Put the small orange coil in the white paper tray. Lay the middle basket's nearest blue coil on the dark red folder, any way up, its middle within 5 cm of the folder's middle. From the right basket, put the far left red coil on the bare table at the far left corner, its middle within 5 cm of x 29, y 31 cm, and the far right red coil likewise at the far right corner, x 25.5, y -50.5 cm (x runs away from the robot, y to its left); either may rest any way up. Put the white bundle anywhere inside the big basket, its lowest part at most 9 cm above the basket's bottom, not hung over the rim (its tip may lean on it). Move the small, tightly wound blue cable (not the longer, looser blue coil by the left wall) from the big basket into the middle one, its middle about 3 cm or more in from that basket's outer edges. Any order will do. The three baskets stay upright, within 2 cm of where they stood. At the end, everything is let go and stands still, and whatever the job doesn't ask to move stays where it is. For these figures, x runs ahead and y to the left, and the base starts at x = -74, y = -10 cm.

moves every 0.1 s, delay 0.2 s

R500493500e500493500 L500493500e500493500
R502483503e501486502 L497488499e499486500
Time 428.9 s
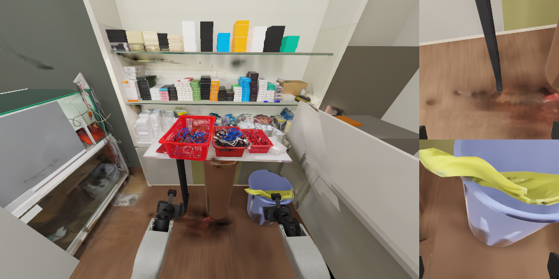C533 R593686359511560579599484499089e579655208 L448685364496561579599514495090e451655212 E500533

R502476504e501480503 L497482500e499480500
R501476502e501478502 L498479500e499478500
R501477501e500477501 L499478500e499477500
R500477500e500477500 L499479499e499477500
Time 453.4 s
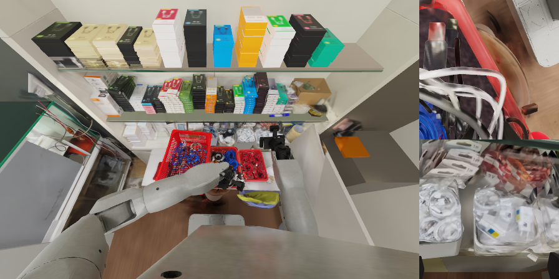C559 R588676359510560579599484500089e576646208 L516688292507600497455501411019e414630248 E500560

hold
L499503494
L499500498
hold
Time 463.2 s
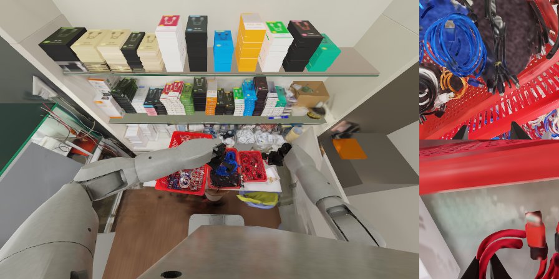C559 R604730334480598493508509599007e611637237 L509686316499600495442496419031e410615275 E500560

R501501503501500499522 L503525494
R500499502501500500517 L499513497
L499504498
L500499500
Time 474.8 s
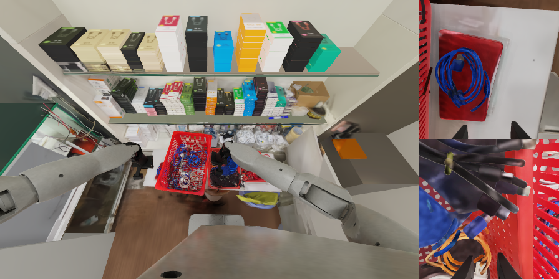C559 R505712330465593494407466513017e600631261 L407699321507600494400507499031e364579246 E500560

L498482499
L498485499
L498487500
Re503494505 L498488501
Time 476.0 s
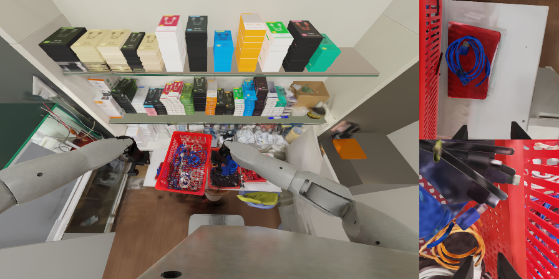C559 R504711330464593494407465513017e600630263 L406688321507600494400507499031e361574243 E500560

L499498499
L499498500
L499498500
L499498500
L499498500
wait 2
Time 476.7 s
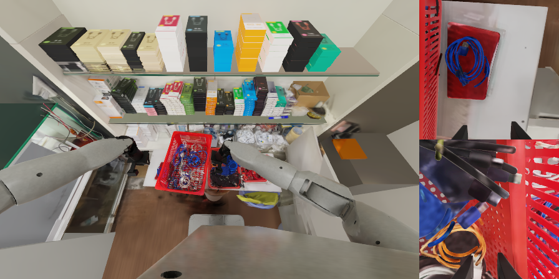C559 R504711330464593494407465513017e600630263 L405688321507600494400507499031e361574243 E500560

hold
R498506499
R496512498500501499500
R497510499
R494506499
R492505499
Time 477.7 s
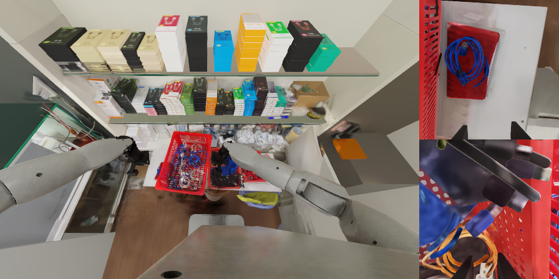C559 R505717332465594495407466515017e598631263 L405688321507600494400507499031e361574243 E500560

R499508501
R500510499e497497504
R501509499500500499495e499497504
R502507498500501499495
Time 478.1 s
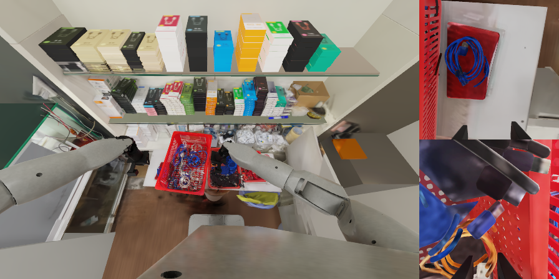C559 R504717333464593495407465514017e597630264 L405688321507600494400507499031e361574243 E500560

R503507497500501499493
R502506497500501499495
R502506496500500499495
R501506496500500499495
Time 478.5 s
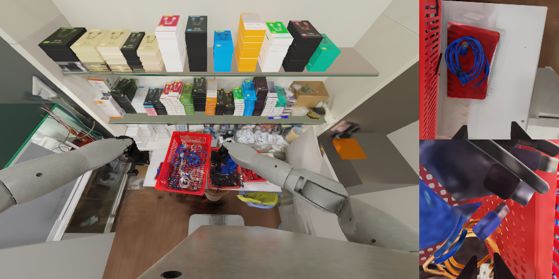C559 R504718333464593495407465514011e597630265 L405688321507600494400507499031e361574243 E500560

R501506496500500499495
R502506496500500499495
R502506496500500499495
R502507496500501498495
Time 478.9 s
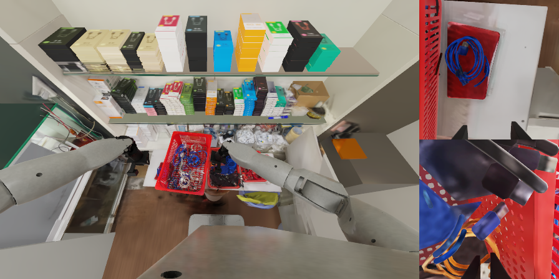C559 R504718333464593495408465514006e597630265 L405688321507600494400507499031e361574243 E500560

R502507496500501498495
R502507496
R502507496500500499506
R502507496
R503507496
R503507496
R503507496
R503507496
R503507496
R503507496
R504504496
R505500497
R504495497
R501491497
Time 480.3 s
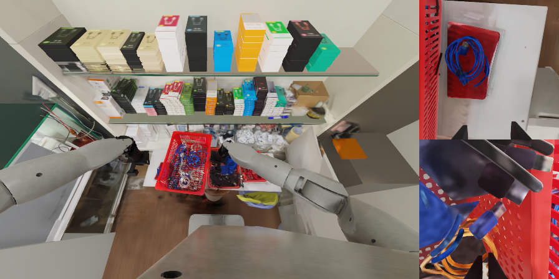C559 R504717333464593496407465514004e598630265 L405688321507600494400507499031e361574243 E500560

R501494498500500500506
R500497500
hold
hold
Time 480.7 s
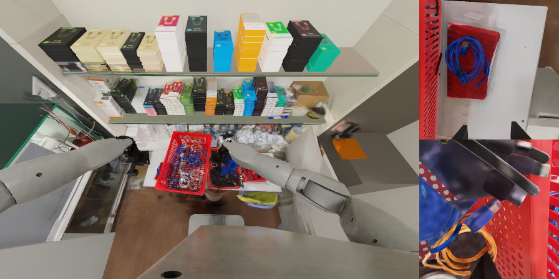C559 R504716332465594496407466514000e599629265 L405688321507600494400507499031e361574243 E500560

hold
R503494499500500499515
R506489499499500498515
R511489500498498495538
R514493502499497492530
R509496502499498494516
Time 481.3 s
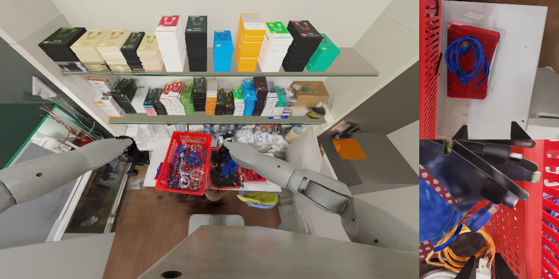C559 R506714331468594494406469514026e600629265 L405688321507600494400507499031e361574243 E500560

R504497504499498496517
R503501502499498496516
R502504501500498497509
R497505499e497496506
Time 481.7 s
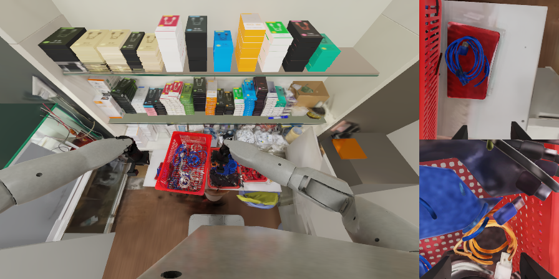C559 R511714332476597492403477512057e600628266 L405688321507600494400507499031e361574243 E500560

R494505498e497496505
R495503501
R496499504
R497498502
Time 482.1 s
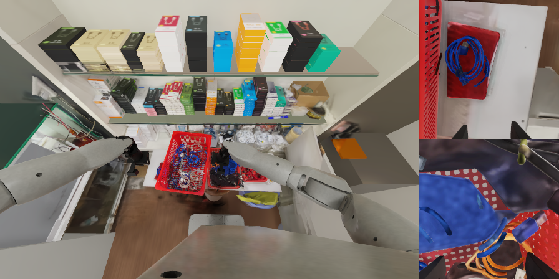C559 R511717330478597490403479510057e599627267 L405688321507600494400507499031e361574243 E500560

R497498501
R497498502
R497498502
R497497501
R497497501
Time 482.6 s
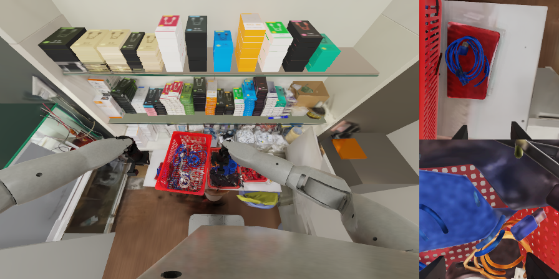C559 R511718330478597490403479511057e599627268 L405688321507600494400507499031e361574243 E500560

R499498501
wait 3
R498498501
R496498501500501501500
R495498502
R495499502
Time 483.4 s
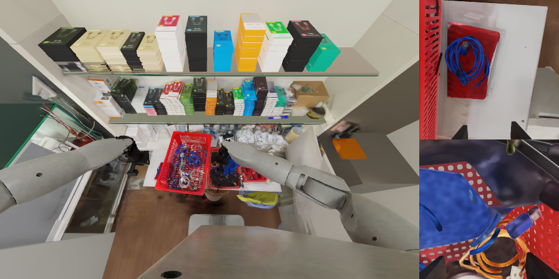C559 R509717331477597491403478510057e598627268 L405688321507600494400507499031e361574243 E500560

R497500501
hold
hold
hold
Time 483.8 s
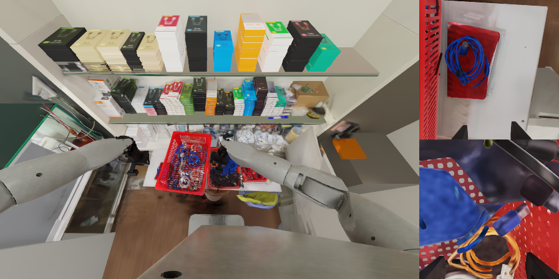C559 R508717331477597491403478511057e597628268 L405688321507600494400507499031e361574243 E500560

hold
R500501499
R500504499
R499505499
R498505499
R498505498
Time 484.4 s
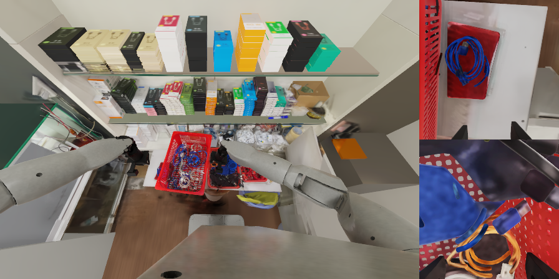C559 R508718332477597491403478512057e596628268 L405688321507600494400507499031e361574243 E500560

R498506498
R499503498
R499501498
hold
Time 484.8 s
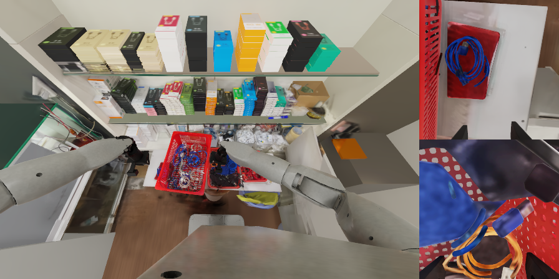C559 R508720332477597492403478512057e595628269 L405688321507600494400507499031e361574243 E500560

R499500498
R499500498
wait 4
R500500499
R500501498
R500501497
R501501497
R501501497
R501501498
hold
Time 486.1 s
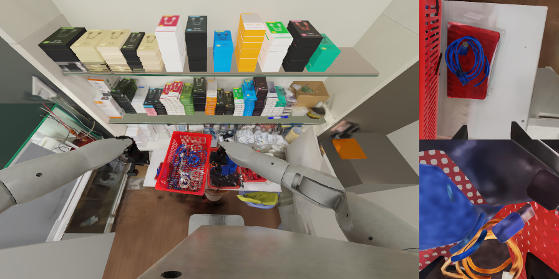C559 R507720332477597492403478511057e595628269 L405688321507600494400507499031e361574243 E500560

hold
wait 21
R500498500500500501495
R500498500500500501495
R500499499500500500494
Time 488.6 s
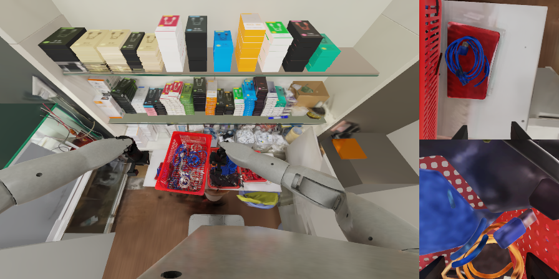C559 R507721332477597492403477511056e595628268 L405688321507600494400507499031e361574243 E500560

R499498499500500500494
R499498500500500500494
R500499500500500500494
R500498500500500500495
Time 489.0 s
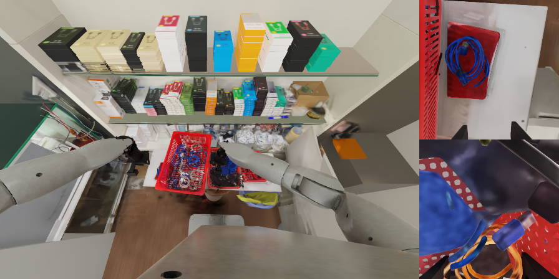C559 R507721331477597492403477511049e595628268 L405688321507600494400507499031e361574243 E500560

R500498501500500500495
R501496501500500500507
R502493503
R503490505
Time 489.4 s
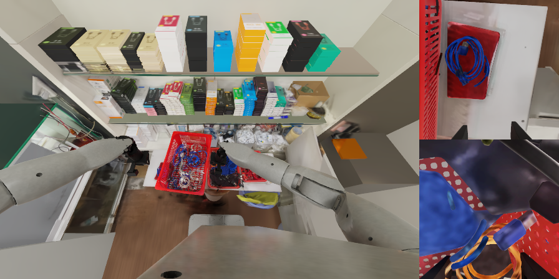C559 R507721331477597492403478511048e595628268 L405688321507600494400507499031e361574243 E500560

R504490506
R505489506
R506488506
R507485507
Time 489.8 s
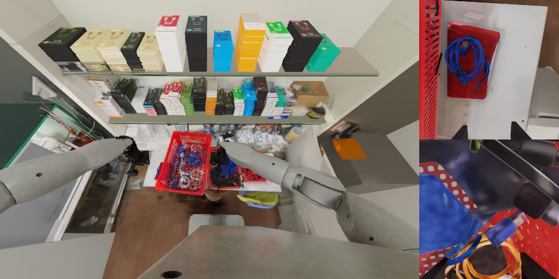C559 R507719331475596491404476512048e596628268 L405688321507600494400507499031e361574243 E500560

R506483506e510490507
R505489504e508491506
R506494505
R504498504
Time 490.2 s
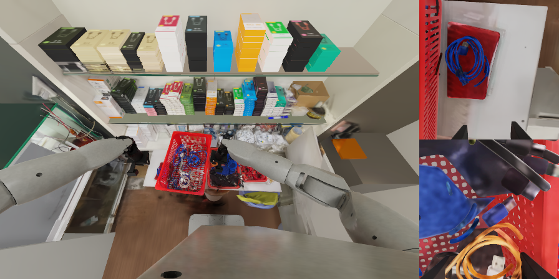C559 R507714332475596491404476511048e598626269 L405688321507600494400507499031e361574243 E500560

R504499503
R504499502
R503499502
R503499502
R502499501
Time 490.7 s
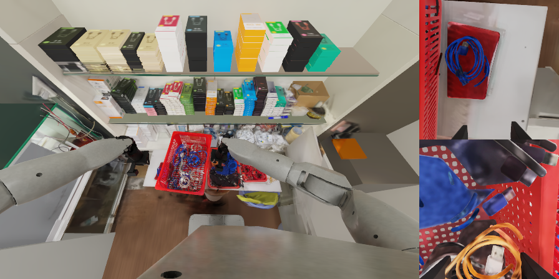C559 R508713333475596491404476511048e599625270 L405688321507600494400507499031e361574243 E500560

hold
hold
hold
hold
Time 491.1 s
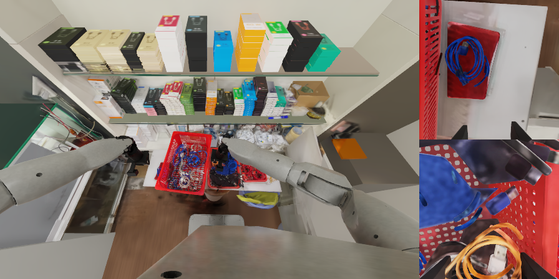C559 R508713333476597491403477511048e600625270 L405688321507600494400507499031e361574243 E500560

hold
R503485500
R505472500
R519461498500504501500
R532458498500508500500
R552469494499514498500
R565483490498519496500
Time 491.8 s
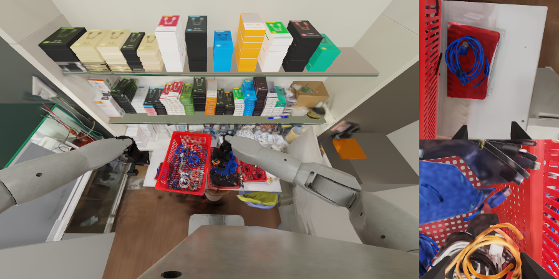C559 R513700331475596492404476516048e609622268 L405688321507600494400507499031e361574243 E500560

R570495486497522495500 L513500504501500501506
R571504480496522495500 L526501507501500501506
R568505480496523496500 L545503512503500500512
R567503482496523496500 L559504516504501500510
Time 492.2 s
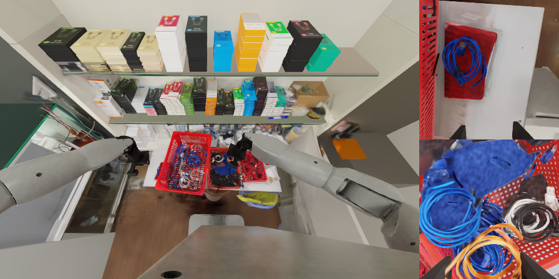C559 R539695329479598497412482544048e627617258 L407688321504600494400504498036e362575245 E500560

R567501485497523496500 L564504517503501500515
R567501485497522496500 L564504517503501500510
R567501485497522496500 L563504517504500500514
R567502485497523496500 L563504517504500500510
